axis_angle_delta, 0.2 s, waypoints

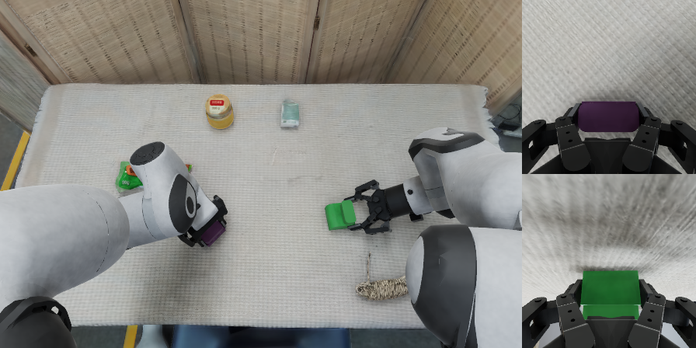R 473 -234 24, -10 78 -62, -99 -13 0, 59. L 418 131 24, -24 -25 -94, -74 68 1, 59. Camera 228 -7 866, 39 2 -92, 2 -100 -1

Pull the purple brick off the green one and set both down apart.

right position: 0.0 0.0 0.0; gripper: 8.5
left gripper: 8.5
